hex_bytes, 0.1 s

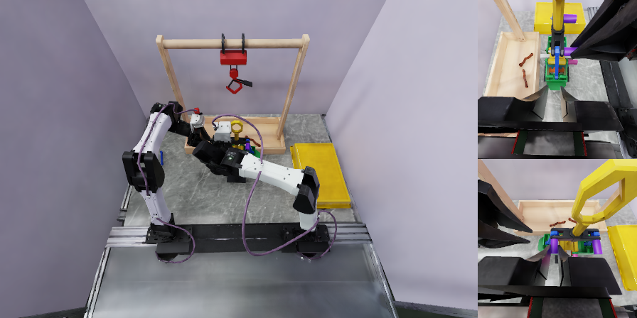R -60 684 487, 4 36 93, 100 -2 -4, 16. L -135 716 534, 91 40 -6, -5 -3 -100, 28. Camera 968, 0 85 53, 100 0 0

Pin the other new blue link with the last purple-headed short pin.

800800800800800800FFF800800800800800800ABE
